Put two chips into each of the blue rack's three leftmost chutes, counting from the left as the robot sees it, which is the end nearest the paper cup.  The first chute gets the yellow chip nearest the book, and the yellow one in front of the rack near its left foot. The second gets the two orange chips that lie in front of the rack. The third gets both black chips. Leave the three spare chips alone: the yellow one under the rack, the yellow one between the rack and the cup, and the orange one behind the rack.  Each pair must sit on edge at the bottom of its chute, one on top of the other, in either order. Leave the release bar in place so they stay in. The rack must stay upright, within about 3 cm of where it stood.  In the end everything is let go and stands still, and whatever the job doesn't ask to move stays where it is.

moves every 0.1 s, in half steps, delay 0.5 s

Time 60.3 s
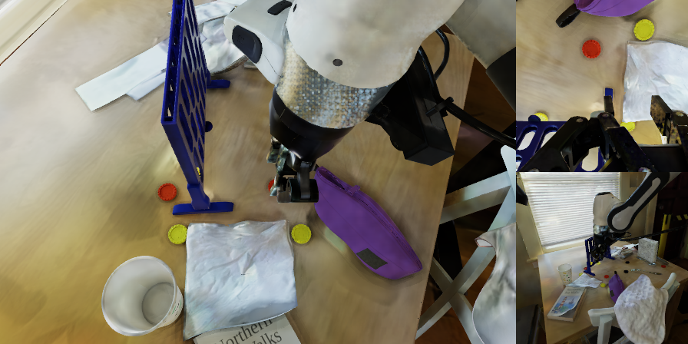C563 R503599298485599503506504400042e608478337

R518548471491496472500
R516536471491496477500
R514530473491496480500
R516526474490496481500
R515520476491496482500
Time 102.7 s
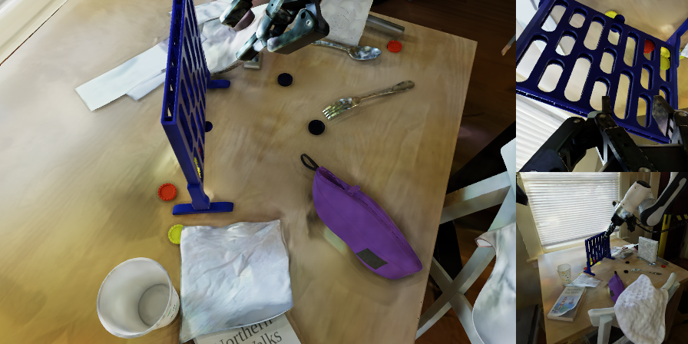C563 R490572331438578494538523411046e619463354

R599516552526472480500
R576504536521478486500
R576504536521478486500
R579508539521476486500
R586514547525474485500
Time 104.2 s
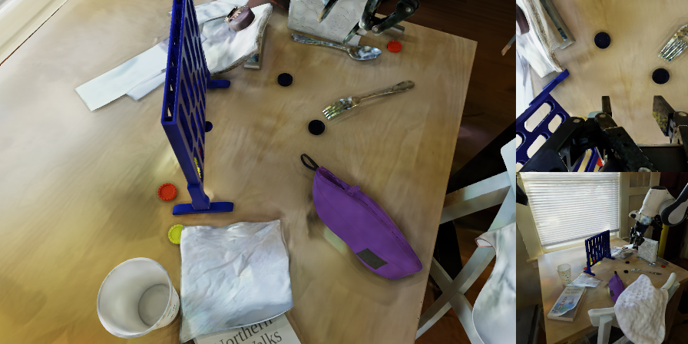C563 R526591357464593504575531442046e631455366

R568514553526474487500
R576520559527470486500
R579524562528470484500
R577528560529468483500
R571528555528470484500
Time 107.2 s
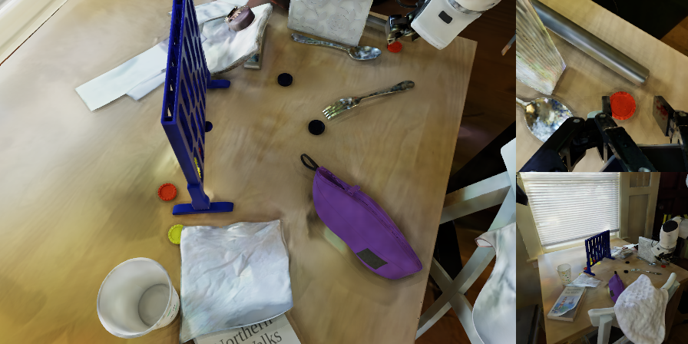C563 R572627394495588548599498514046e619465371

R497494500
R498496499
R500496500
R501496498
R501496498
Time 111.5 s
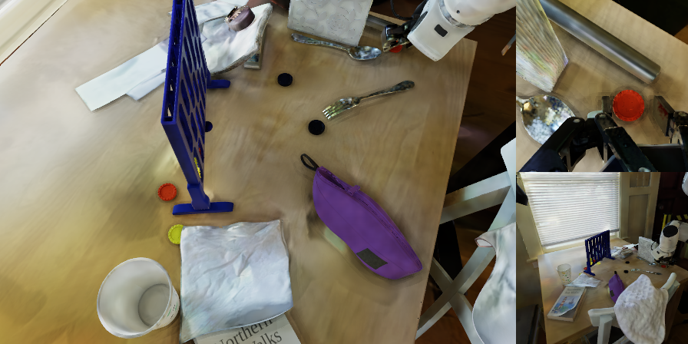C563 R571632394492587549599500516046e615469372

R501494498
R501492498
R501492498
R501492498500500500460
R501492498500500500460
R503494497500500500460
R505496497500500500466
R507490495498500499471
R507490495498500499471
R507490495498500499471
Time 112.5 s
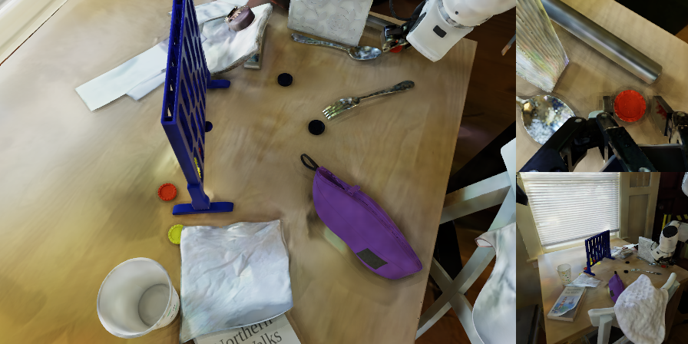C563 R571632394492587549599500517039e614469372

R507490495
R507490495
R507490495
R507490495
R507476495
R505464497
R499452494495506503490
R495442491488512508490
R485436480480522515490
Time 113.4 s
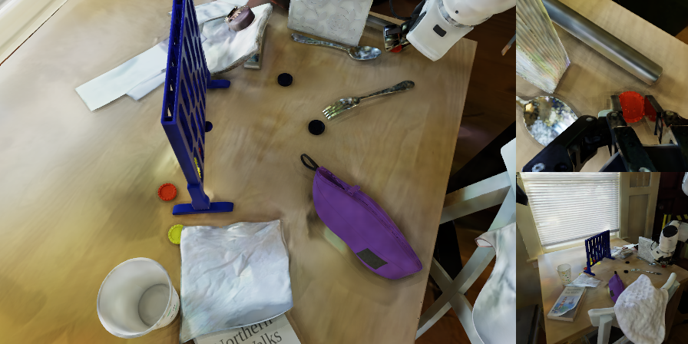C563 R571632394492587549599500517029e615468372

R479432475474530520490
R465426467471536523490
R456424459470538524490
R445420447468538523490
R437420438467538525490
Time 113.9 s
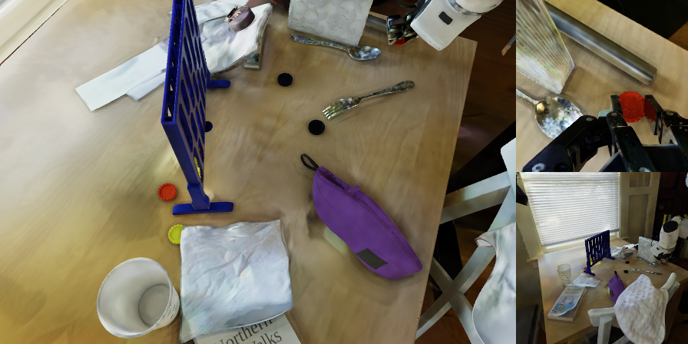C563 R570626392491588547599503513029e620464371

R427418431469538526490
R422418428469538526490
R415418423470536524490
R409420421470536524490
R412430431472532521490
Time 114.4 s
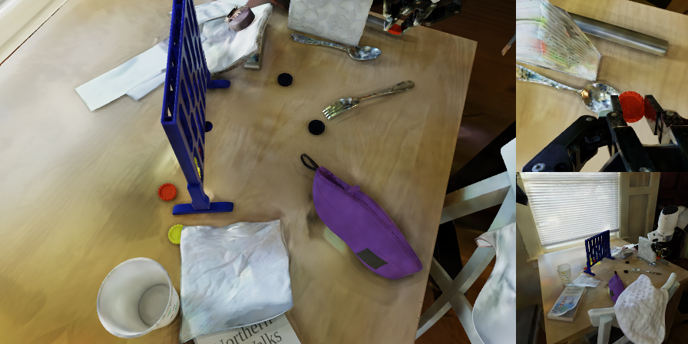C563 R561612385487594533598518487029e630457369

R416440439476528519490
R421450448479524516490
R438468465486518511490
R437470464484520510490
R433470459483522512490
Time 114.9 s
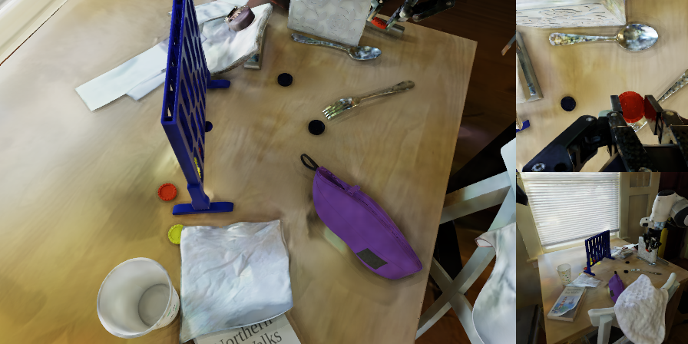C563 R546596369478596518587528460029e637452365

R424464448480524515490
R434474457483520512490
R433476453483522512490
R428476449481524510490
R419474442479526514490
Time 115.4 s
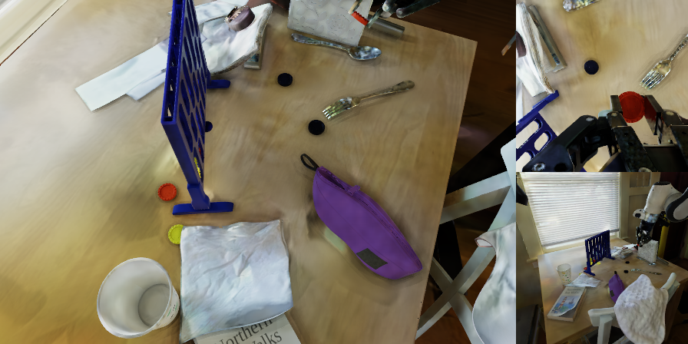C563 R534587360471595511579530446029e639451362

R428484449481520510490
R426486448481520510490
R422486447480522512490
R411480441477526512490
R425488452481520510490
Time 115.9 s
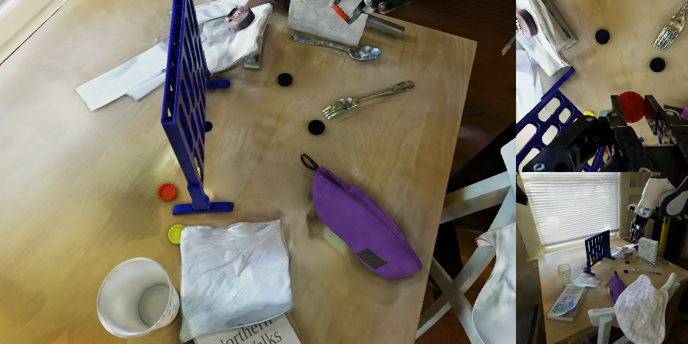C563 R525579352464593507569531434029e638451361

R421488454481522510490
R417488453479524514490
R408486448477528515490
R423496461483520512490
R422498460483522512490
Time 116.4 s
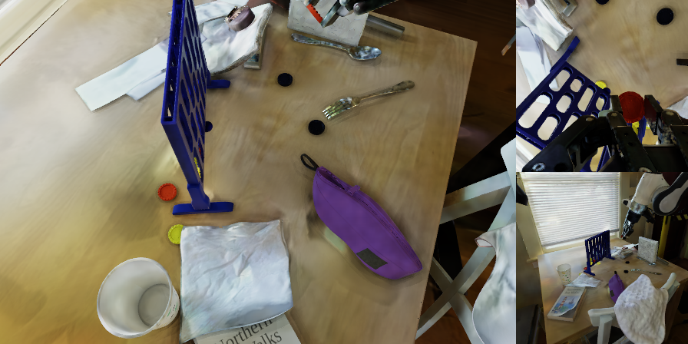C563 R514572342457590502558529424029e636453360

R415496459481524513490
R412494457480526515490
R404494453479528516490
R400498449476530519490
R412504459482526516490
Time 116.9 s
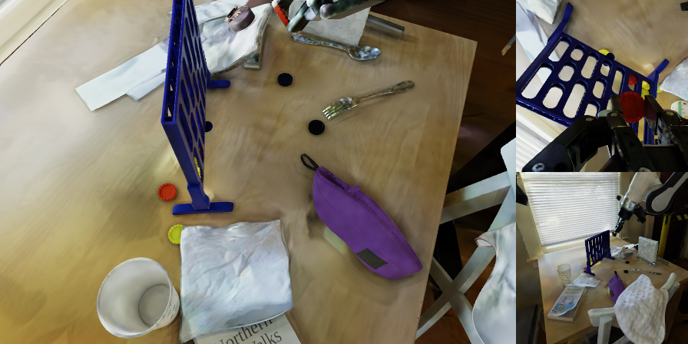C563 R504567333450587498545523414029e631455358

R415510465480526518490
R420514468482526516490
R423514474483526517490
R440518479490518512490
R444522483492512509490
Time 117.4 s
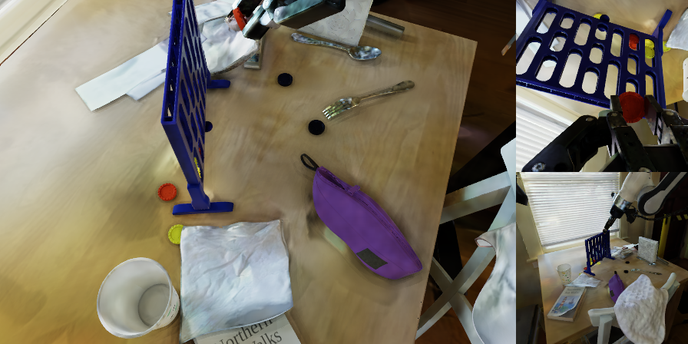C563 R492562325442581495528514405029e626458354

R449526487495510509490
R449526492495508509490
R452526492497508507490
R456528490498506506490
R458526492498506506490
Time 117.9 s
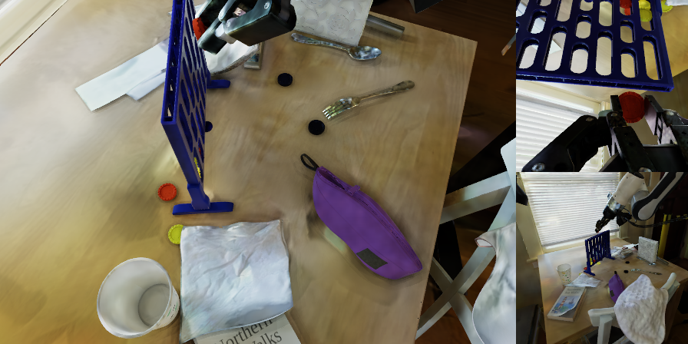C563 R483561319434575495513505401029e620462348

R458524492498506506490
R461524491499506507490
R467524493501504506490
R472522493
R475520495
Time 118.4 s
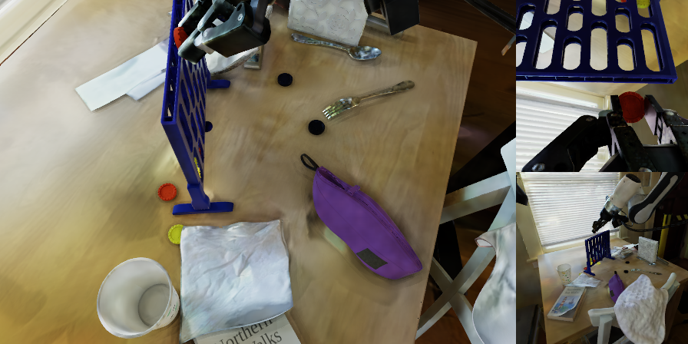C563 R478562318432573496507501400029e617466344

R478518498
R479518501
R480518499
R481518498
R487514497
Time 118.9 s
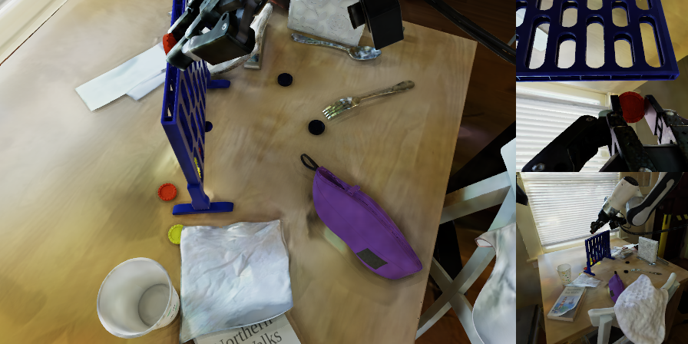C563 R475563317430572496504499400029e615468342

R491506498
hold
R500496500
R503494503
R506498502
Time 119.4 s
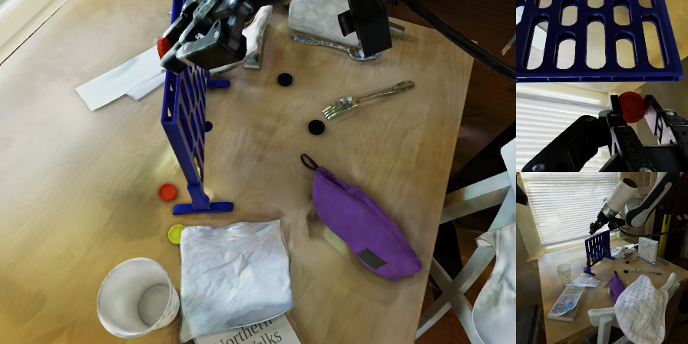C563 R474564317430571497504500400029e614469341

R506498502
R506498502
R507498501
R507498501
R507498501
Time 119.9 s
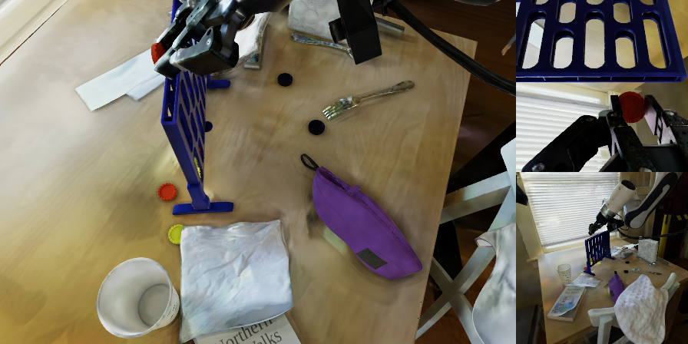C563 R472565316429570497504500400029e613471340

R507498501
R507498501
R507500501
R506500502
R506500502
R504500501
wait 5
R497506500
R497510500
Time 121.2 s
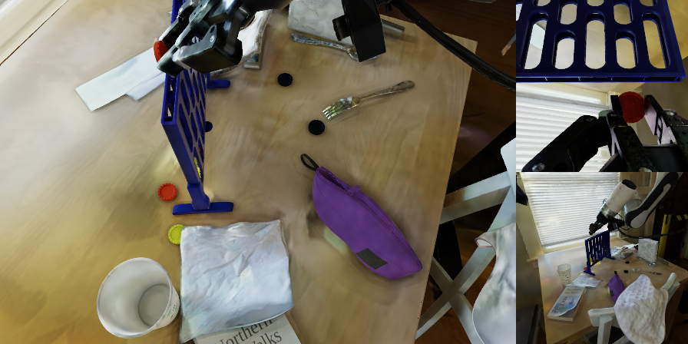C563 R473565317429571497504500400029e613470341

R494512501
R494516501
R492518501
R490520500
R488518498
R487514500
R486512499
R486508499
R487506497
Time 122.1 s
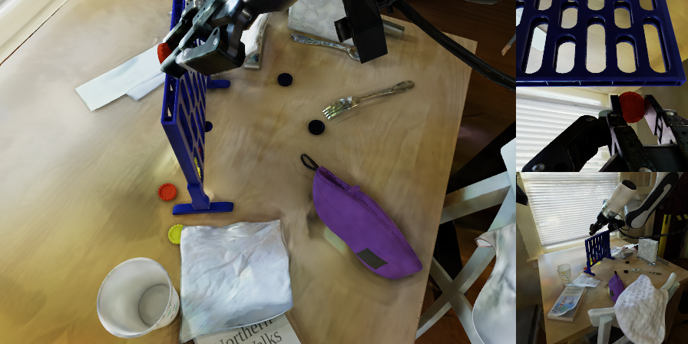C563 R473566317430571497504500400029e613470341

R487504497
R487502497
R490500497
R494498498
hold
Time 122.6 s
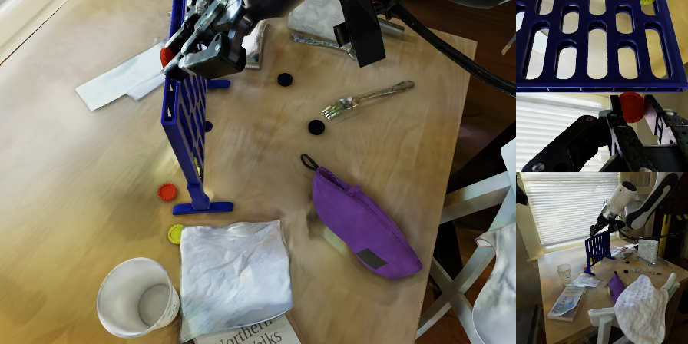C563 R473568317430571497504501400029e613471340

hold
hold
hold
R502502501
R503506503
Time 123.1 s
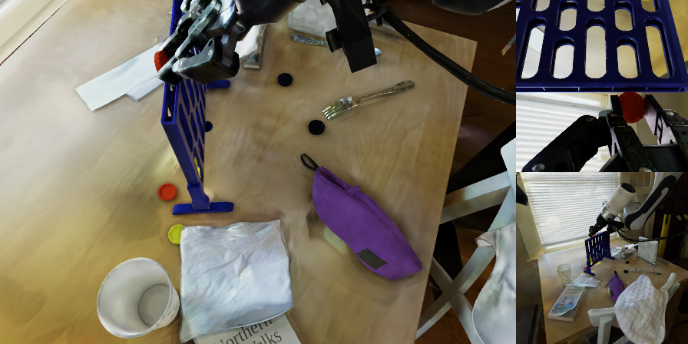C563 R472568317429571497505500400029e612472340

R502508501
R502510501
R500510500
R500508500
R498508499
R498508499
R498506499
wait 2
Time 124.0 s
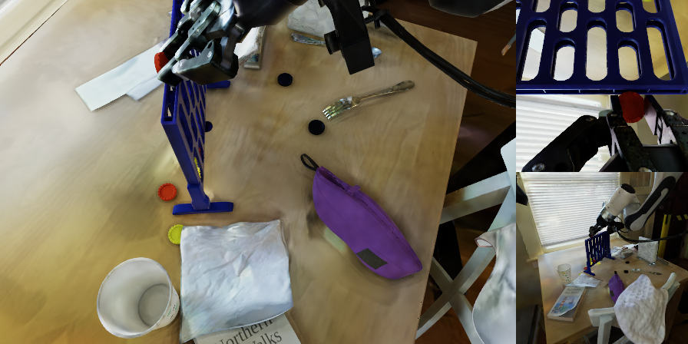C563 R472569317429571497504501400029e611473339

hold
hold
R498500499498502499517
R498500499498502499517
R498500499500500500517
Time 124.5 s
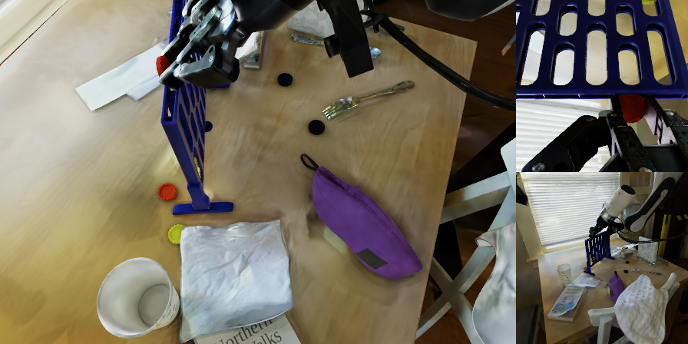C563 R472570317429571497504501400029e611473339

R500500500500500500511
hold
hold
hold
hold
hold
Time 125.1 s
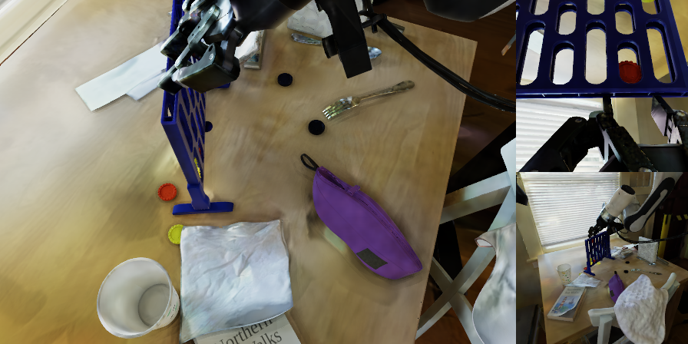C563 R471570317429571497504500400045e611474339

hold
hold
hold
R502492501
R502484501
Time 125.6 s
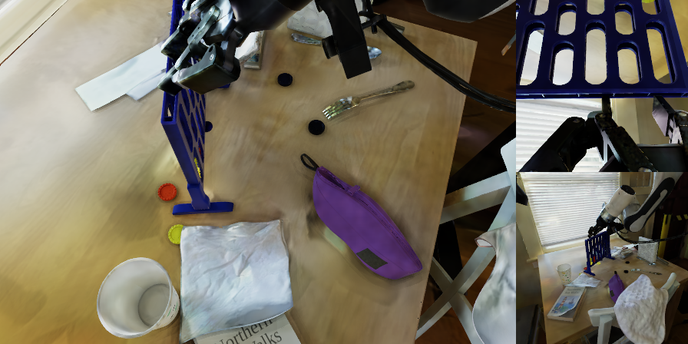C563 R471570317429571497504500400046e611473339

R502472501
R502462501
R517464504503496493500
R533470507505494484500
R557486515511486470500
R576498523516480461500
R594516530518476455500
R604530533519472454500
R589526524516478464500
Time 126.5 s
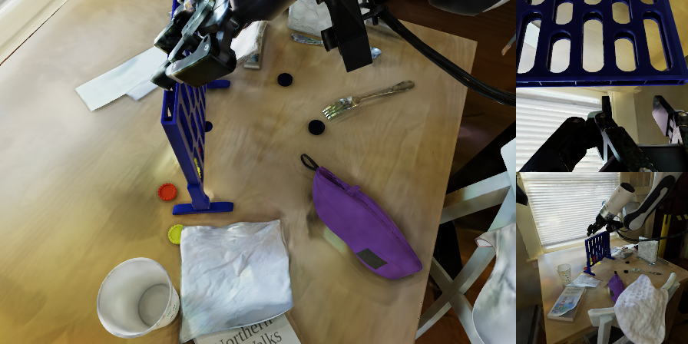C563 R471567316429571496504499400046e611472341

R588536522515478466500
R589546524515478466500
R586546524514480467500
R585550528514480467500
R586554531514480467500
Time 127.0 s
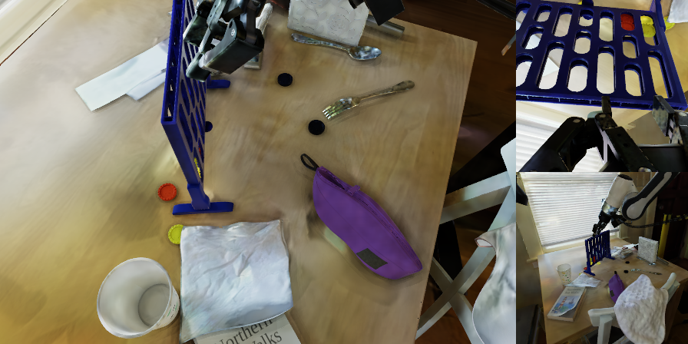C563 R480569321446584496514505401046e614468352

R586558531514478467500
R584562530512478466500
R580568529512478466500
R575572528512480466500
R557552518507484475500
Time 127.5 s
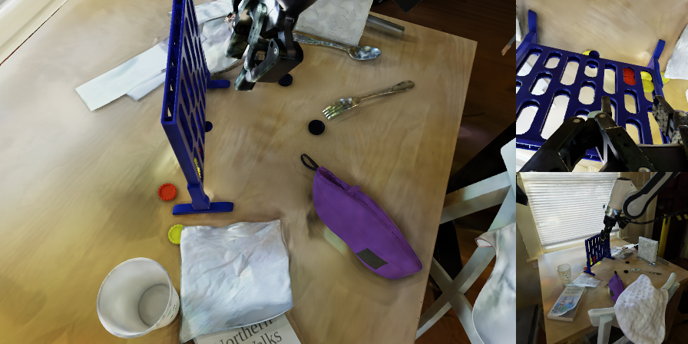C563 R491579325463593498526508404046e614467355

R555552519507484475500
R555556521509482474500
R561564526510480469500
R546548519507484475500
R539552522509484474500
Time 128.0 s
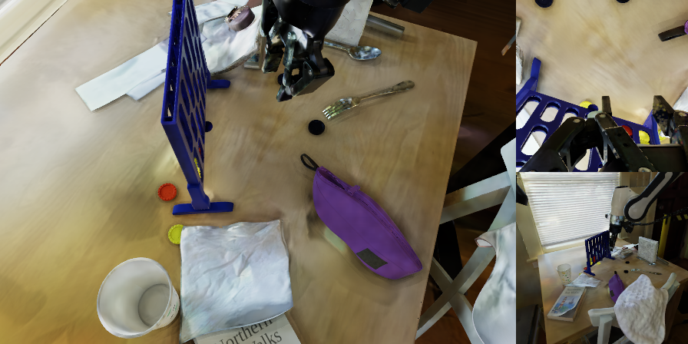C563 R504592331481598503537510408046e613468357

R539558524510482472500
R540564527512480469500
R537572527514478467500
R531572528515478469500
R523564526517478470500
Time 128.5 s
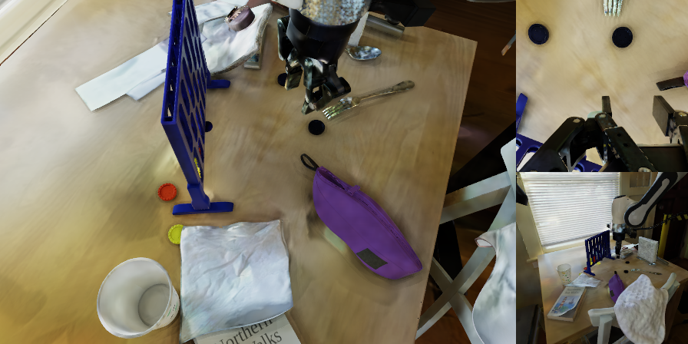C563 R513604334496600506546508411046e609472358

R512544523515482479500
R505534519514484483500
R500526518511486486500
R499522520510488488500
R499520520510488490500
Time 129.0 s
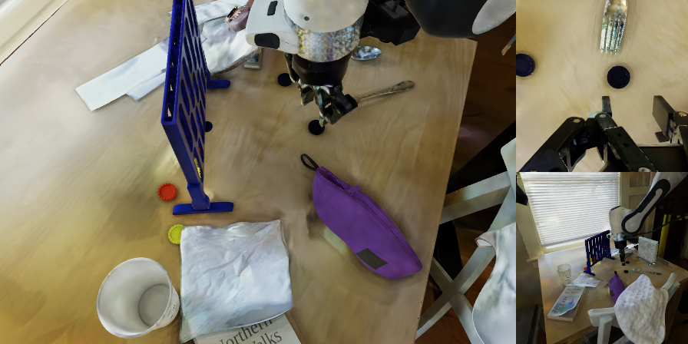C563 R522617338514598511554502416046e604480358

R499516520510490490500
R500514518510490490500
R499510517509490492500
R499510517511490493500
R499508517511490493500
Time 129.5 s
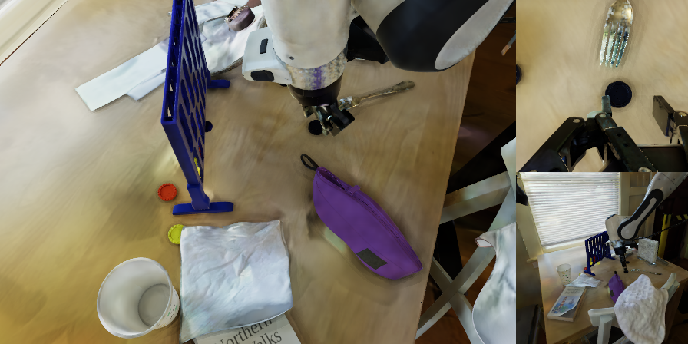C563 R524625339522596515559499419046e599487356

R497502516509490495500
R496496515509490495500
R495492516508492496500
R496490517508492496500
R496490517508494496500
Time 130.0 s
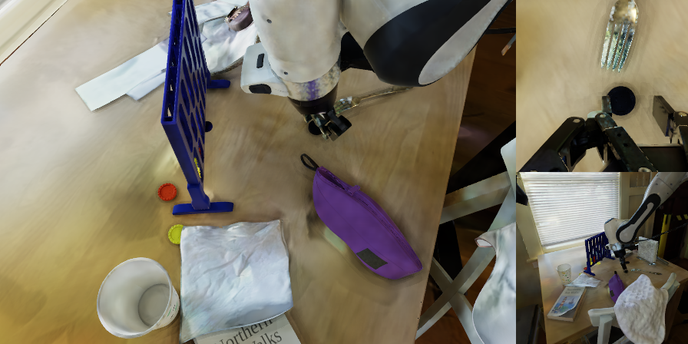C563 R525630339525595517560498420046e597491356

R498490519508494496500
R497492513507494498500
R497494507
R500498503
hold
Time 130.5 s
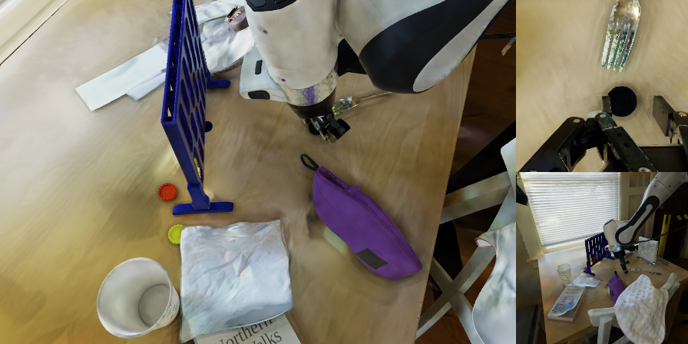C563 R525631339527595518562498421046e596493355

hold
hold
hold
hold
hold
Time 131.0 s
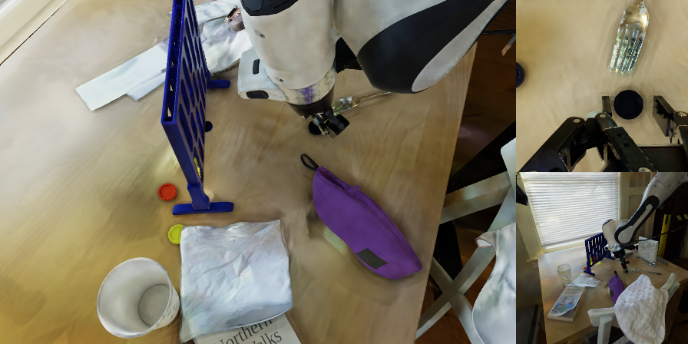C563 R524629341527594522564500423046e596493355

R503504500
R504508501
R504512501
R504516501
R503518500
R498518499
R497514497
R494510498
R493506497
R491504498
R490504497
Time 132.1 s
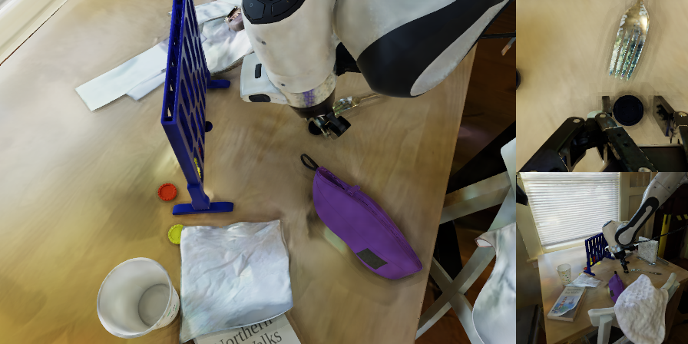C563 R526631342528593522564499423046e596494355

R493504497
R494504498
R497504497
hold
hold
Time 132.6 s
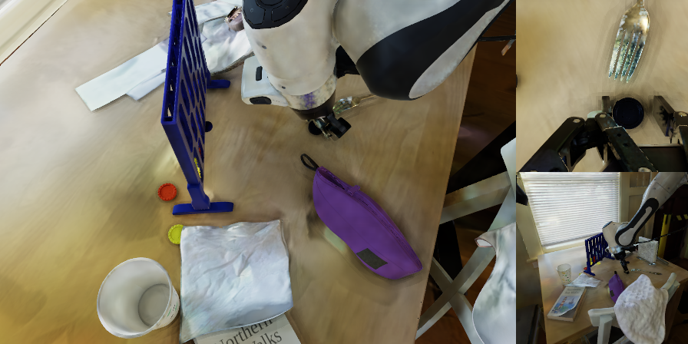C563 R526632342528593522564499423046e596494355

hold
R500500500499500502460
R500500500499500502460
R502502501499500502460
R505504504500502500467
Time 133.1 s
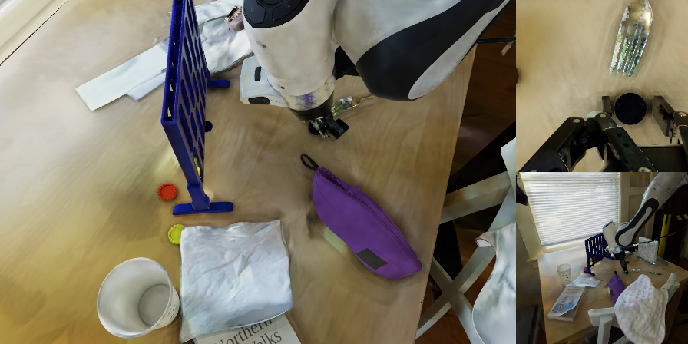C563 R525633342527594522564499423046e595495354

R506504505500502500471
R506504505500502500471
R506504505500502500471
R506504505
R506504505
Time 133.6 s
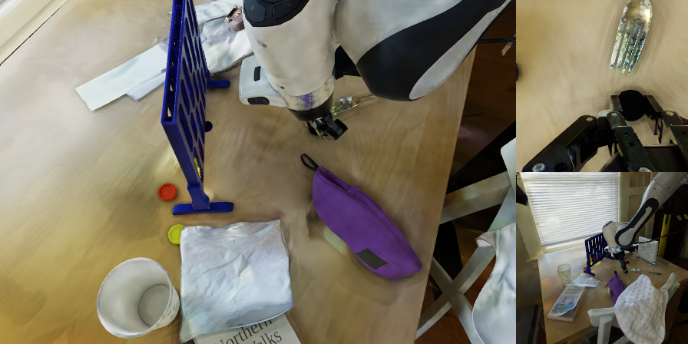C563 R525632341526594522564500423029e596494354

R506504505
R506504505
R506490505
R506476505
R502454504497506507490
R499432502493508515490
R495406496489514527490
R498388493485520534490
R496376486481522539490
R497370482480524540490
R493366477477524541490
R487366474477526541490
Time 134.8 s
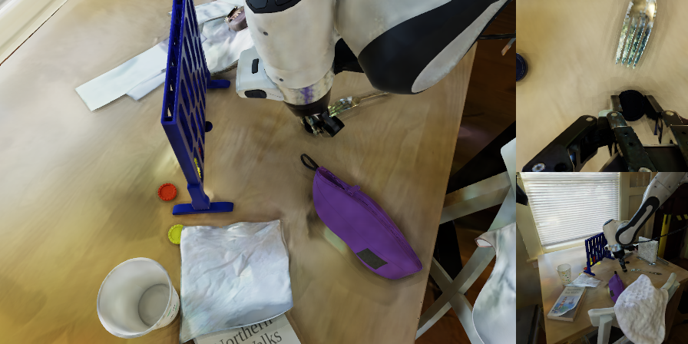C563 R522631341523595521564501423029e596493355

R481368472477526541490
R474372471477526541490
R467376471477524541490
R463380473477524541490
R456386475477524541490
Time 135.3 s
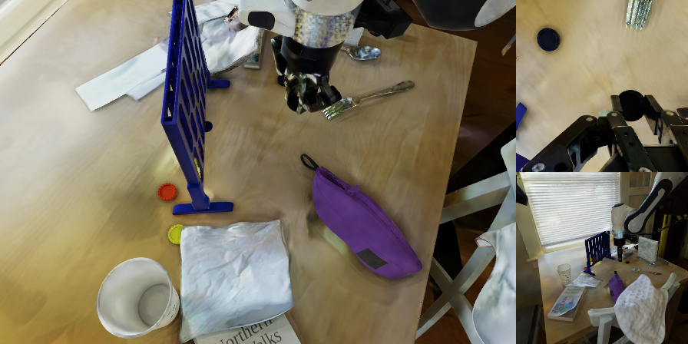C563 R512611339495599510552511415029e606476358

R454392478480526540490
R448402481480526540490
R445410479482524542490
R445422479482522542490
R444432480482522542490
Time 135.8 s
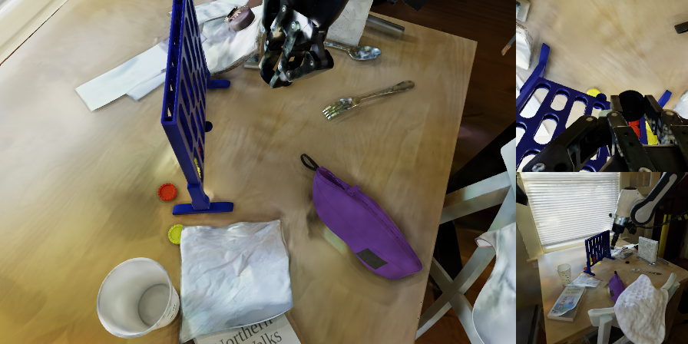C563 R500588333466594499537512408029e615466358

R446450484483522540490
R450468485484520536490
R457484486486516530490
R459498490490514522490
R458504497490512518490
